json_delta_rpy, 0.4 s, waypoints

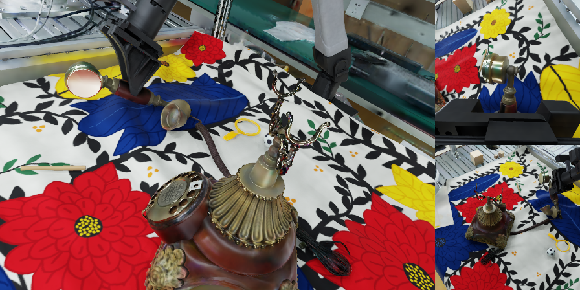R 463 -183 70, 60 7 -80, -26 -92 -28, 32. Camera 765 254 369, -65 -46 -60, -69 69 22

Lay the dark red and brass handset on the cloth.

{"arm": {"position": {"x": -7.8, "y": 20.0, "z": -39.7}, "rotation": {"roll": 10.8, "pitch": 4.2, "yaw": -3.3}, "grip": 0.00}}
